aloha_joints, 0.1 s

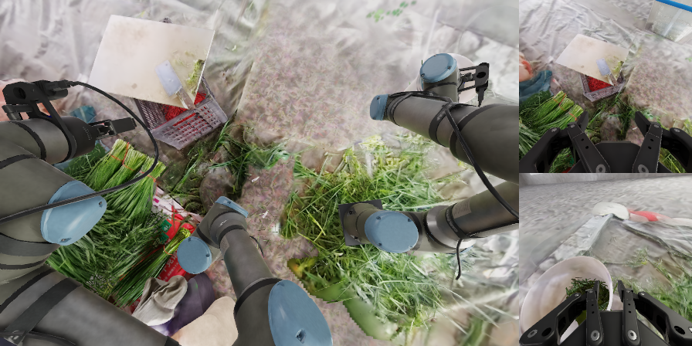R joints -100 -111 -126 -28 46 93, 409 -701 244, -10 -70 -71, -97 23 -9, 41. L joints -45 -54 -111 -84 72 40, 373 365 615, 48 2 -87, 1 -100 -1, 88. Camera 142 -17 1049, 13 11 -99, -14 -98 -13
[-0.783, -0.937, -1.932, -1.471, 1.262, 0.704, 1.00, -1.749, -1.945, -2.203, -0.495, 0.806, 1.620, 0.46]

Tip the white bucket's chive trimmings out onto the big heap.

[-0.783, -0.937, -1.932, -1.471, 1.262, 0.704, 1.00, -1.757, -1.982, -2.208, -0.448, 0.807, 1.610, 0.46]
